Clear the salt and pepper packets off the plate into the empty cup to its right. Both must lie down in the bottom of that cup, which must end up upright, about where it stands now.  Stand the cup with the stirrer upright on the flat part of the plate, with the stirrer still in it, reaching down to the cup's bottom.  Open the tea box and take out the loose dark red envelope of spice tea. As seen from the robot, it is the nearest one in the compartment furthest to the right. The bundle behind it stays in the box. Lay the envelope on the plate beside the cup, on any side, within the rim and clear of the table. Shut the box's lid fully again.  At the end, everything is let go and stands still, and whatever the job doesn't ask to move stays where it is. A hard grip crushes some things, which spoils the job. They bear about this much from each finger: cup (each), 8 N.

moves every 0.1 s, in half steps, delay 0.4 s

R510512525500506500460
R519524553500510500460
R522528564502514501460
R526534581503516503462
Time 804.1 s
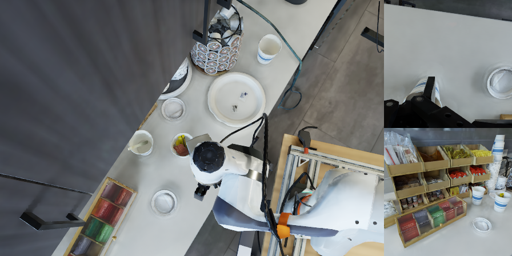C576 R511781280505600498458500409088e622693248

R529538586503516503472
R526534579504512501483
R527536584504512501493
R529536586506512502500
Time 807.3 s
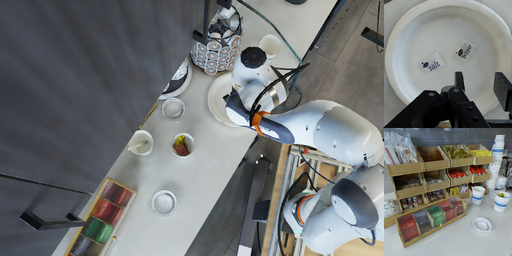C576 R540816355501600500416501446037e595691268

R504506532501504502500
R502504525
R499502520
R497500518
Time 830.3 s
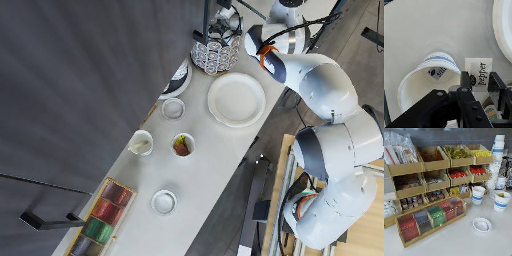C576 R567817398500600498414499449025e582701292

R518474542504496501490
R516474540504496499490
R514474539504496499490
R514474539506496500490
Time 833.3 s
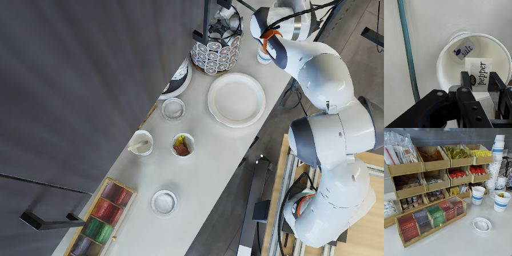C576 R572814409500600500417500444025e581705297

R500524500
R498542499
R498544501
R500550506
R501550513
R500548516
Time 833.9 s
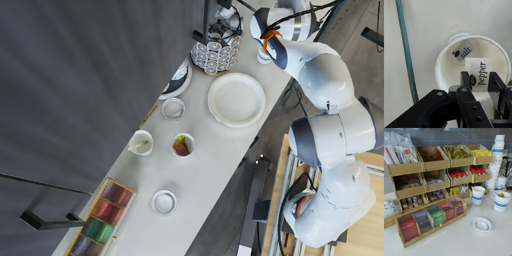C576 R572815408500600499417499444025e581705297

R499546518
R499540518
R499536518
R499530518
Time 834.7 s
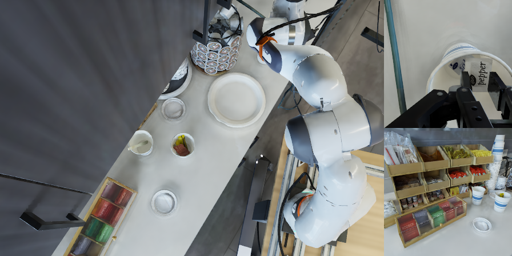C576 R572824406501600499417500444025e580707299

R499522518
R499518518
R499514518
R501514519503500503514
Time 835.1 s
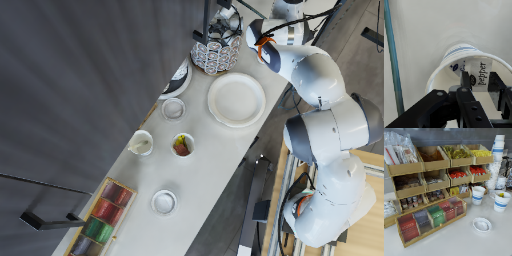C576 R572826406501600499417500444025e579707300

R502514517502500501506
R501510513502500501506
R497504512
R495498509
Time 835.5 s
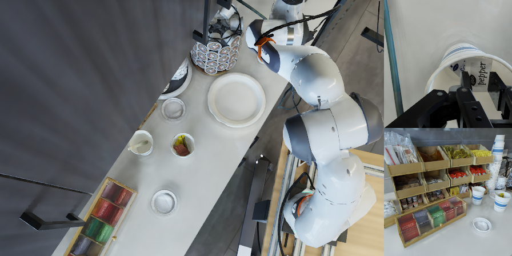C576 R571827407500600499417500444025e579708301

R498496506
R499496502
hold
hold
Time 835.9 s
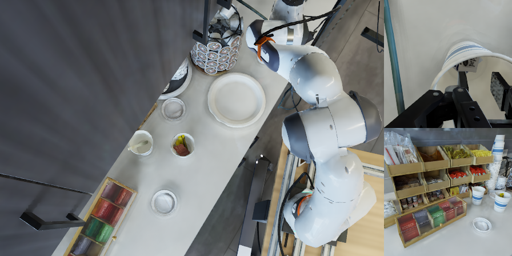C576 R572829408500600500417500444031e579709302

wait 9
R501460498
R501418498
R491388481501500502500
R484372460505498503500
R472400433507498504500
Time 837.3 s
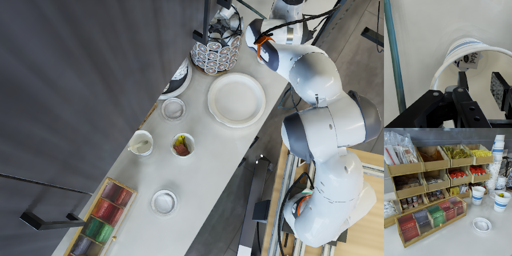C576 R571829409500600500417500444031e579709302

R464438410509498505500
R462472401507498504500
R463492399509498505500
R460498400513498506500
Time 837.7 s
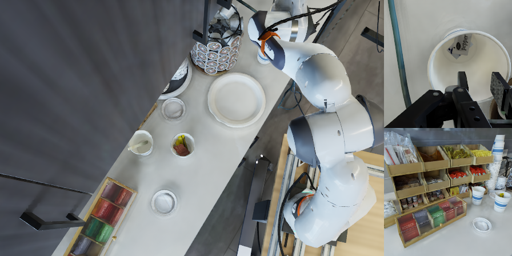C576 R569816408497600501418498442031e581705297

R463498407514498508500
R459494404514498508500
R458492402514498510500
R460490409514498508500
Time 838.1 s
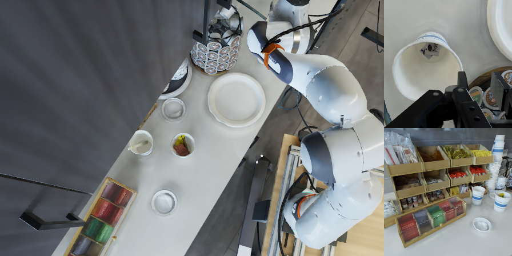C576 R561810396492600503420496440031e587697286

R459492406514498510500
R457492404516498510500
R458492408514498510500
R457492406514498510500
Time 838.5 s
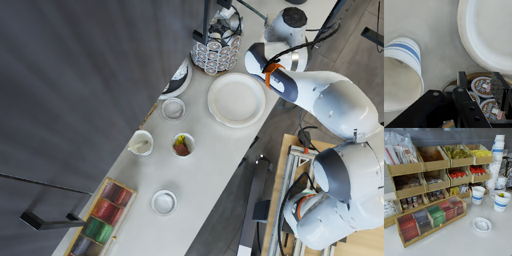C576 R554811384487599508422494437031e592694277

R455492405516498510500
R460492411516498510500
R458492408516498510500
R457492406513496512500
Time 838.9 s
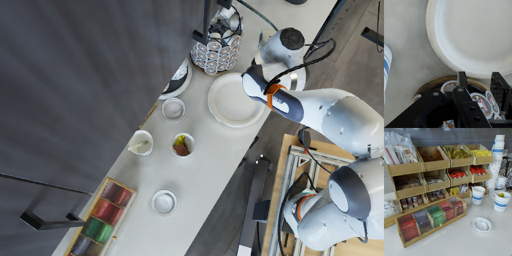C576 R547811373481598512424493435031e598691268

R458492410513496512500
R456492410513498512500
R454492407515498514500
R455492411513498514500
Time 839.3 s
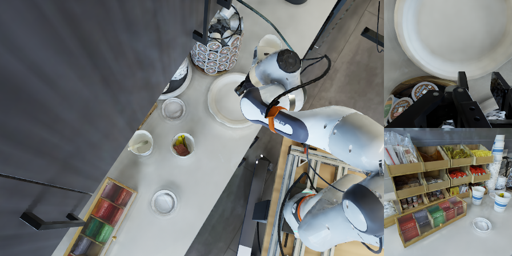C576 R541811362477596516426493433031e602690262

R454492409513498514500
R452490407512498516500
R455490411512498516500
R454492409512498516500
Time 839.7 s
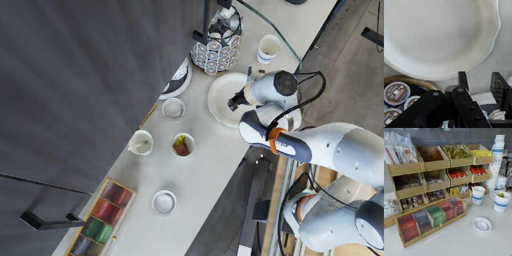C576 R533811349472594520429494430031e608690255

R452492407512498516500
R455492411510498515500
R454492409510498517500
R452492409510498517500
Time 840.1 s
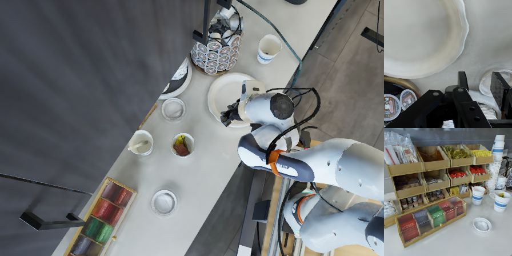C576 R526810338467591524431494428031e611690250

R455494413510498517500
R453496411508498517500
R453496411507498519500
R456496418508498517500
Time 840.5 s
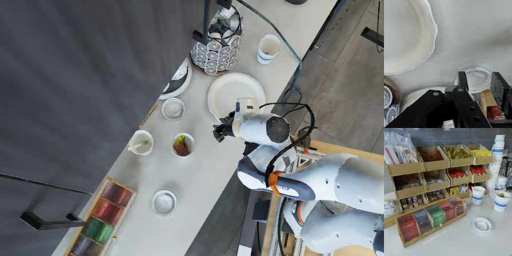C576 R520810328462588528433495426031e613691247

R454498415510496515500
R452502417513494514500
R456506426511494511500
R455510428511494511500
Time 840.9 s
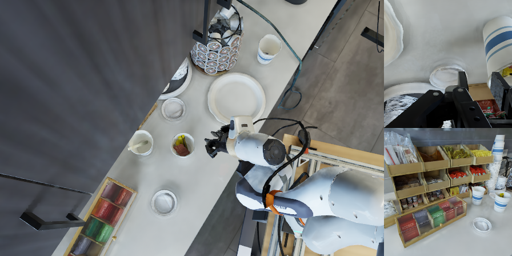C576 R511810314455584530435492424031e612691245

R453512429511496513500
R453512429509498513500
R450514424509498513500
R444514423507498514500
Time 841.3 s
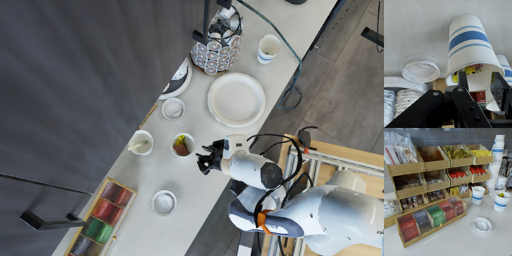C576 R505810304450580533438493422031e609691243

R442512429507498514500e407502529
R440514430507498514505
R436516429507498514505
R439514432503496505500
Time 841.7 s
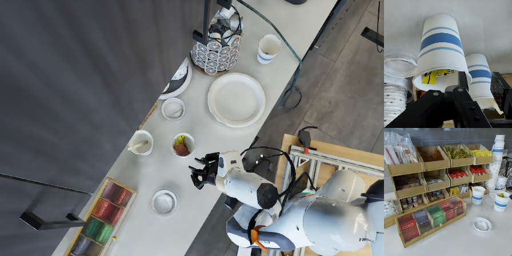C576 R498812293445576535441495419031e600690244

R456508457
R469504484508502508500
R464504480511500511500e463528389
R453508465514500516500e467546338
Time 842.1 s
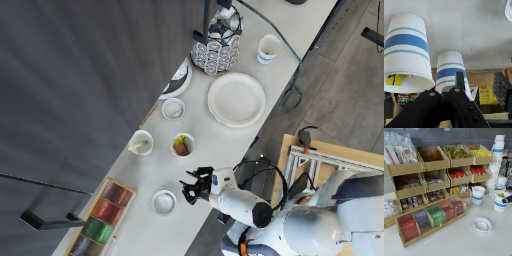C576 R490814280440572535444493417036e589691246

R447512449516498517500e466558309
R436522429518496519500e463578273
R422528411522496520500e461598241
R412532396523494523500e462614217
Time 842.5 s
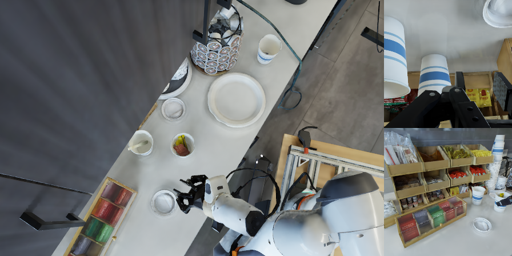C576 R486815276439571534445493417036e584692247

R414534394523496523500e464616215
R400546372525494523500e459640187
R404552373525494521500e459642187
R405556373523494521500e459644189
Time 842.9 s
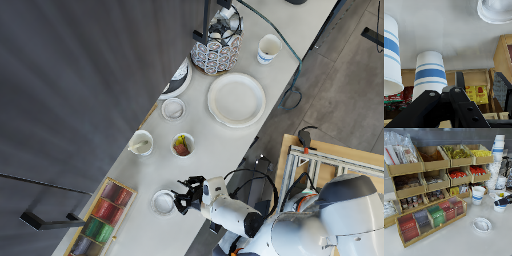C576 R484814275438570534445492417036e583692245

R406560371524494519500e456644190
R404560371522494518500e456646190
R403560368522494518500e459646189
R401558368522494520500e459648187
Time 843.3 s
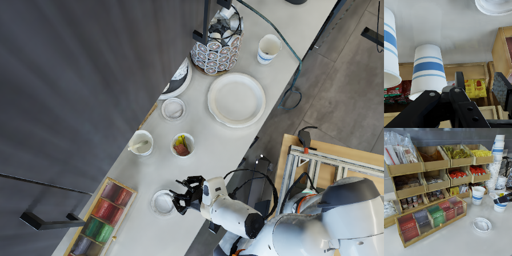C576 R483812276436568535445492417036e584692244

R399558367522494520500e460648185
R399558367522494520500e460650183
R399558367522494520500e463650182
R399558367522494520500e463652180
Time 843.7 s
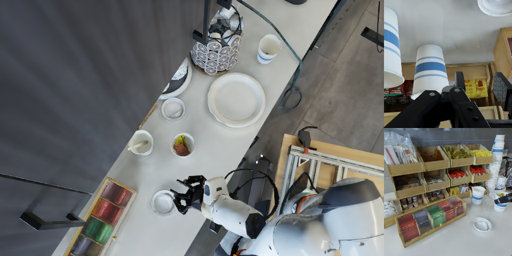C576 R484812276436569535445492417036e584692244

R399558367522494520500e463652180
R400558370522494520500e464654178
R400558372522494520500e466654176
R500500500500500500500
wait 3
R499500498e499500502
R492502490496498501500e499500502
R484502475494496500500e499500504
R472504457487492501500e498500506
R463506438484488500500e498500508
R453508421478486498500e495500511
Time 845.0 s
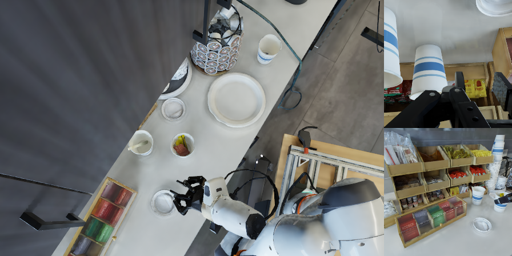C576 R484812275436568535446492417036e584692244

R446510409474484497500e493500512
R441510395470484496500e490500514
R444512386469482494500e487500517
R448512378469482492500e487500519
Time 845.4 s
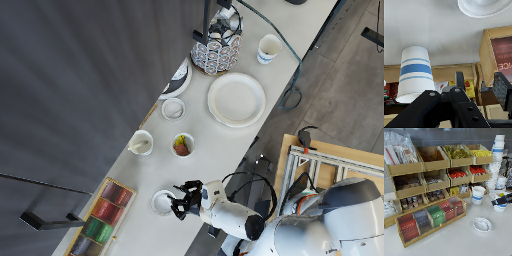C576 R481812269434569529449487415036e585692244

R452510371470480488500e486500521
R457510366471480486500e484502521
R466510365472480482500e484502521
R475512367475480479500e482502520
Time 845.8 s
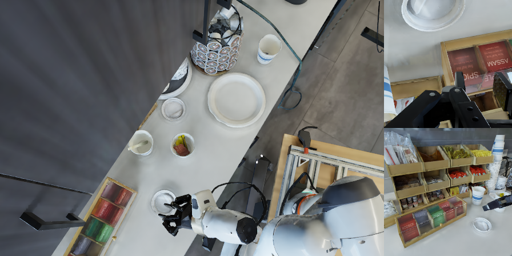C576 R473812253432572514457476413036e584692245

R484514376480482476500e482502520
R491516386486484476500e478504519
R497516396490486475500e476504519
R502518407495488474500e474506520
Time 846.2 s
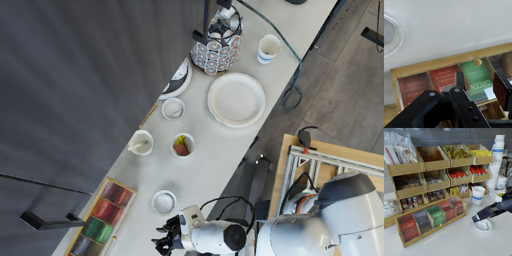C576 R468814230437577493466465413036e583692247

R506520423500490475500e473506522
R504522445508494477500e470506521
R501524467513498481500e468508518
R496524482519502484500e468508512
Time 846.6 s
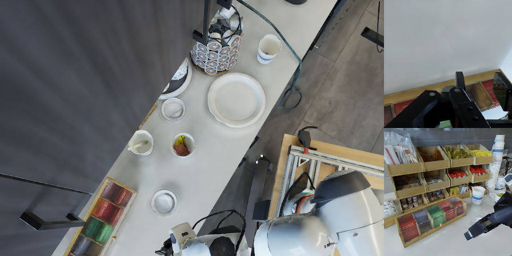C576 R469816213447583484470464412036e581693248

R490524491522504487500e469510508
R482520506527508493500e469510506
R472516521529510499500e468510504
R462510533532512504500e468510504
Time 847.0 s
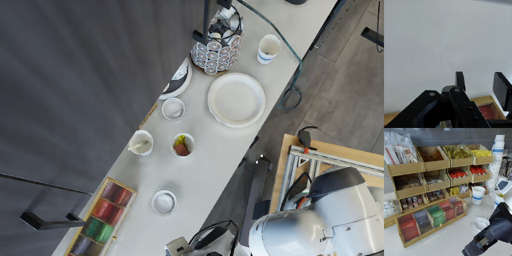C576 R472820206456589486471471409036e579693250

R451504543530512510500e467512501
R442498547531512515500e467512499
R433492548530512518500e468512498
R429484547529514522500e468512496
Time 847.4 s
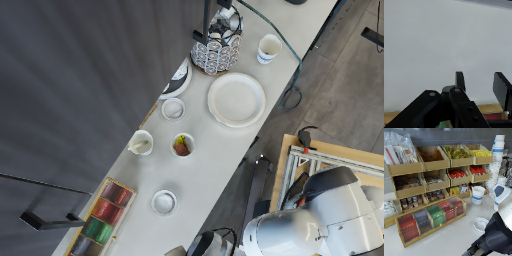C576 R472822207457590498468483407036e576694250

R424478544526512526500e468512496
R423472541525512530500e470512494
R421468539521510530500e470512494
R422466535519508530500e473512493
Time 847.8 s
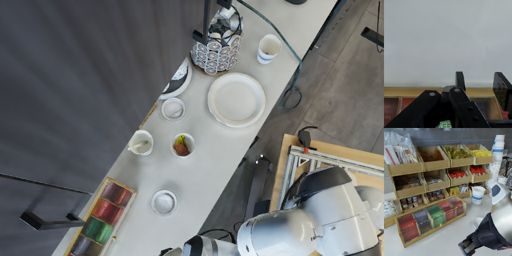C576 R465822214451586515464495407036e573695250

R426466530517508529500e473512493
R431466525516506527500e475512493
R440470517512506524500e477510494
R449474513509504521500e479510494
